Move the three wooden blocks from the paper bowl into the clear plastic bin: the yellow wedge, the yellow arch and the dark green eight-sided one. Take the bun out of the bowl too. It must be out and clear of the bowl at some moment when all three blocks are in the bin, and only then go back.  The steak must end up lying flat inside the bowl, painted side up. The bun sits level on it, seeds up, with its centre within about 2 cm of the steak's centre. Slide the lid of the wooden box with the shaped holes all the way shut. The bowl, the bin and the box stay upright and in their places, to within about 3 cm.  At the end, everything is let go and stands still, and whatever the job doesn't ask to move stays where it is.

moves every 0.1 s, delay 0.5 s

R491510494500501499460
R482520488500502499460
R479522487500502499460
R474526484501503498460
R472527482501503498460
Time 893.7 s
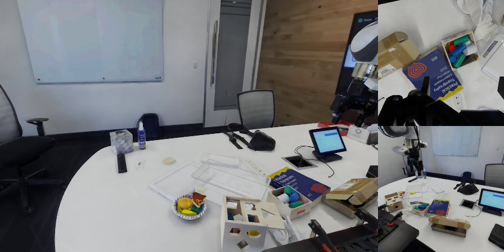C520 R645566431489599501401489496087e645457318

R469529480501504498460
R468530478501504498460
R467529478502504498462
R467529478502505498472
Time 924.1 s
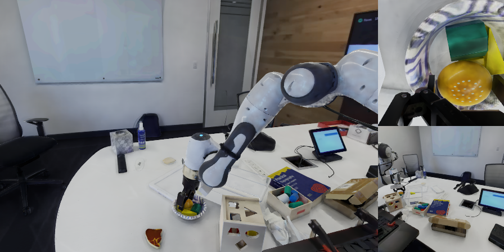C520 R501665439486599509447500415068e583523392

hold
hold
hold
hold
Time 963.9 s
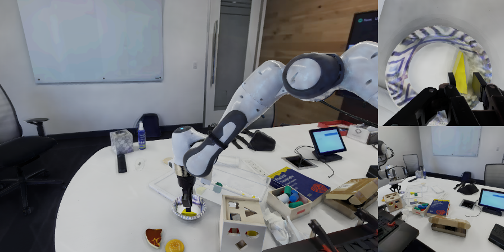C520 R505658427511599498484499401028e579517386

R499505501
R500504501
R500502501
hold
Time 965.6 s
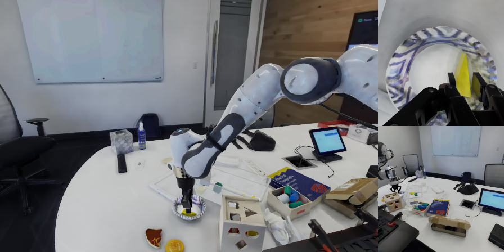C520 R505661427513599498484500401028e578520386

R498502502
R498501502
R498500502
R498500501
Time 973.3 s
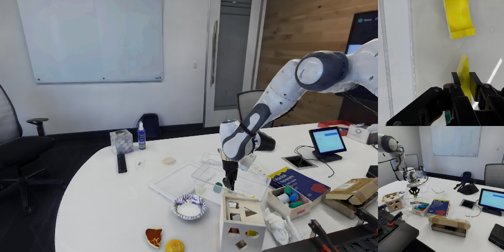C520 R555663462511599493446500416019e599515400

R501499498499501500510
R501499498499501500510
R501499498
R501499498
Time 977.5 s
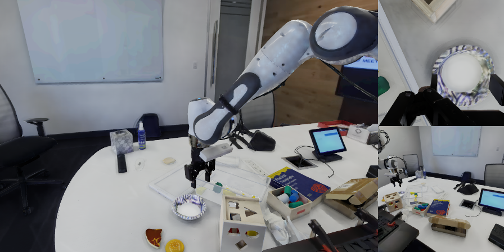C520 R514632428506600492419500441069e586494380

R462522483504510502500
R468519487504508503500
R467521486504508503500
R466523486504508503500
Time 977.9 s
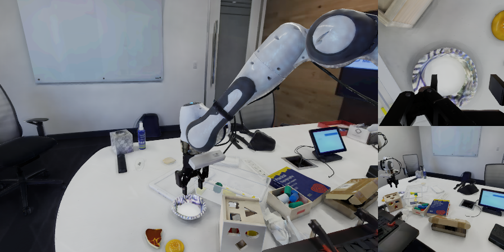C520 R506635421505600493415500447069e582496377

R463525484504509502500
R469522488504507502500
R468525487504507502500
R467527486504508502500
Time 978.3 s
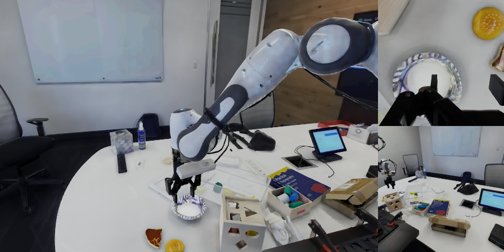C520 R497640414504600494411500454069e577501374

R464530485504509503500
R469526489504507502500
R470530489504506502500
R472531492504506502500
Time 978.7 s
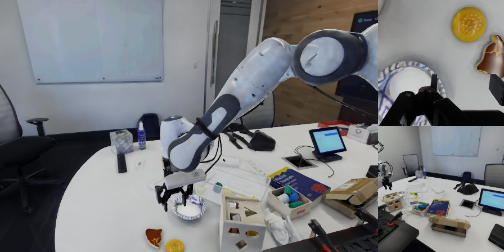C520 R489645407503600495408501460069e571506371

R474531493504506502500
R476529494503505502500
R481523497503504502500
R485521500503503502500
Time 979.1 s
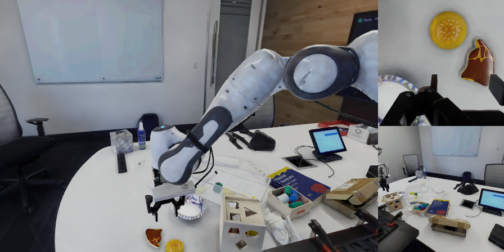C520 R481651401503600496406501467069e567514367

R489519502503502502500
R491518503503502502500
R492517503503502501500
R492516503503501502500
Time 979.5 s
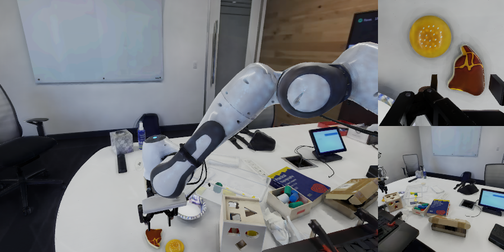C520 R476658397502600497404501472069e563521365

R492513503502501502500
R493510503
R494508504
R495507504
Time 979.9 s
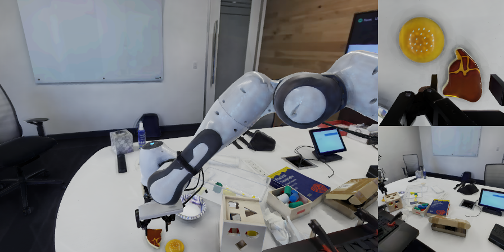C520 R475662397502600497404501473069e562525364

R495506503
R496506503
R496505502
R496506501
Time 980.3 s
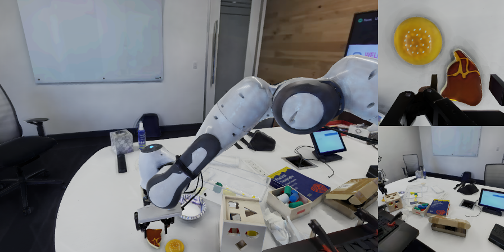C520 R474664397501600497404501474069e562528364

R496506501
R498504501
R499502502
R500501501
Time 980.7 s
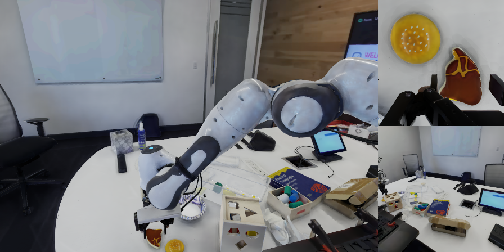C520 R473665398501600499403500474069e562529364

R500499501
hold
hold
R501502500
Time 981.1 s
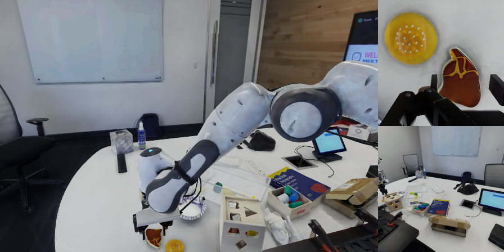C520 R472667398500600499403500474069e561531363

R502505500
R502508500
R501510500
R500508500
R499505501
R499502501
hold
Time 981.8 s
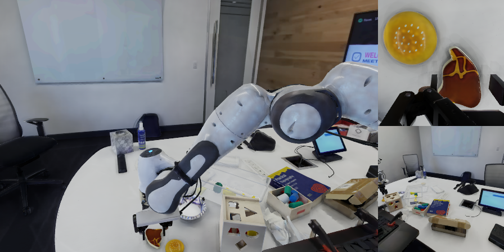C520 R472667398500600499403500474069e561532363

hold
hold
hold
hold
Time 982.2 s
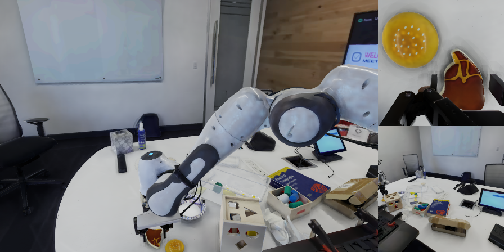C520 R472669398500600499403500474069e561533363

R500501500500500500460
R500501500500500500460
R500500500500500500460
R500500500500500500460
R501500500500500500460
R501500500500500500460
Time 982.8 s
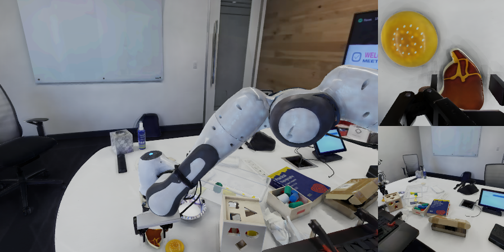C520 R472669398500600499403500474066e561534363

R500500500500500500460
hold
hold
hold
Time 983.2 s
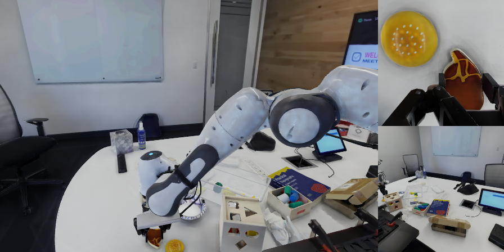C520 R472669398500600499403500474052e561534363

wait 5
R505489499
R510478497
R518462507500494499490
R528446516500489499490
R535445526500484498490
R540449531500480498490
R543458531499478498490
R536472517499483498490
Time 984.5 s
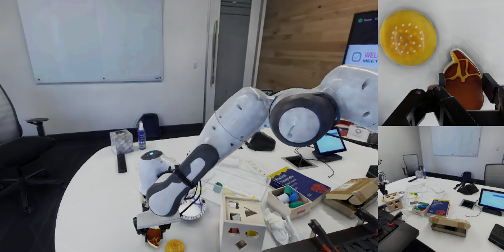C520 R472668398499600500403499474052e562531364

R534479515499482498490
R534482516499480499490
R534482519499478499490
R537483524499476499490
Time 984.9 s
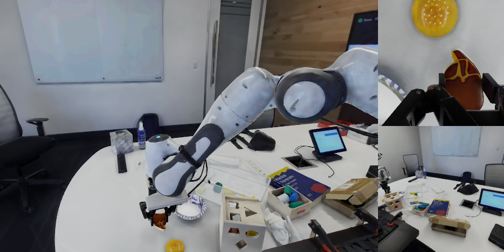C520 R479655409499600501408499461052e565520368

R539484527499476499490
R538486526499476500490
R536492523500477500490
R533496518500479500490
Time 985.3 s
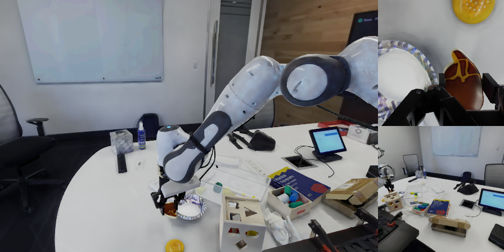C520 R487652417500600500415500448052e570515373

R528498513500481500490
R522498509500483500490
R515496503500486500490
R510499500500489500490
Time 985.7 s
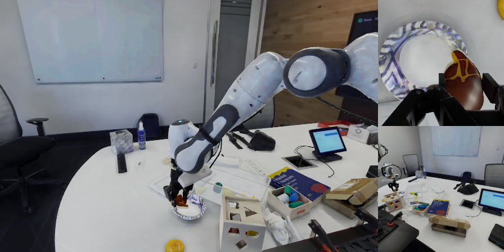C520 R497651428500600500426500433052e575512379

R507501497499491500490
R505503497499492500490
R504505497500493500490
R504507498500494500490
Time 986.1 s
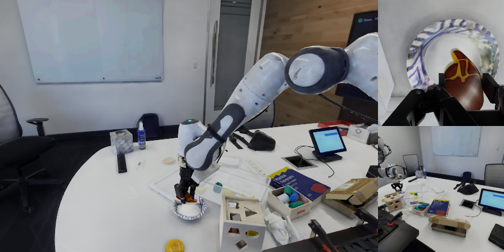C520 R504653434501600500435500424052e578512383

R502505498500494501490
R501502499500494501490
R500499499500495501490
R499498499500495501490
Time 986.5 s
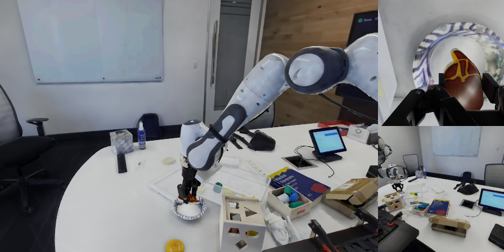C520 R506654434501600499438500422052e579513384

R499497499500495500490
R498498498500495500490
R499498499500496500490
R499501500
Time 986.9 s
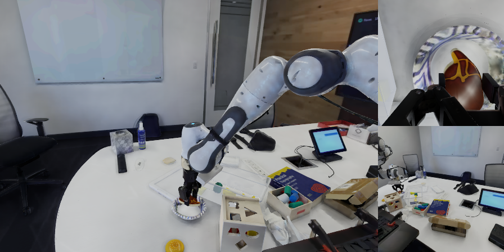C520 R506656434501600499439500421052e579514385

R499504501
R499504501
R499503501
R498502501
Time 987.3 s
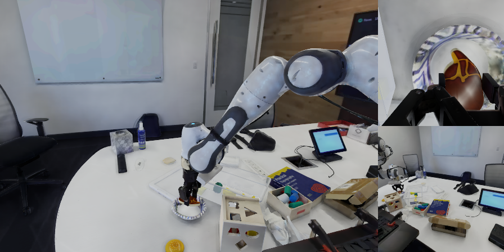C520 R506656434501600500441500420052e579514385

R498501501
hold
hold
hold
